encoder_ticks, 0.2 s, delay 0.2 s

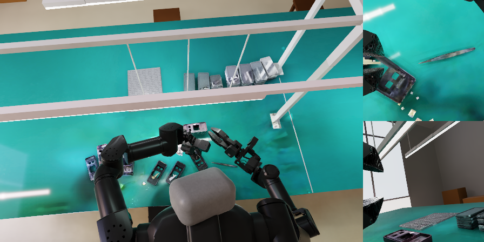R joints 11 -33 8 -95 -122 36 18, 443 -132 176, 72 69 9, -7 20 -98, 39. L joints -70 22 -100 -89 19 28 -51, 358 -68 25, -22 -38 -90, -86 50 0, 16. Camera 59 43 1290, 38 -2 -93, -9 -100 -1
2172,1673,2140,967,660,2460,2253,39,1257,2295,914,1039,2262,2369,1473,16

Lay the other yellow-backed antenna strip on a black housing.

2172,1673,2140,967,660,2460,2253,40,1243,2307,921,1006,2269,2388,1467,40
